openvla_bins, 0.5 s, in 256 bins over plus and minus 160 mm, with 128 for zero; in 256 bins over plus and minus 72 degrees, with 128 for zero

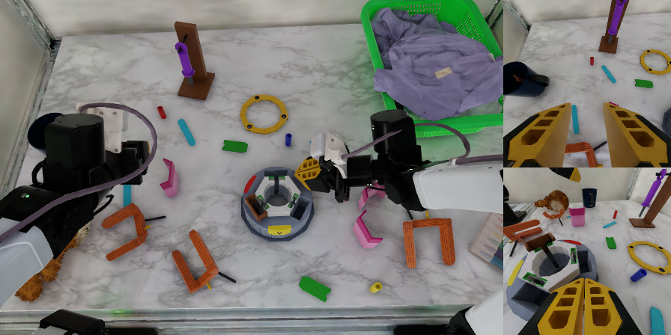R 93 14 698, -89 6 44, 15 -89 43, 0. L -225 -35 652, 1 -38 93, 100 2 0, 40. Camera 696, -5 -45 -89

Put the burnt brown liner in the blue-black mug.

128 128 128 128 128 128 0 212 161 107 125 152 174 150
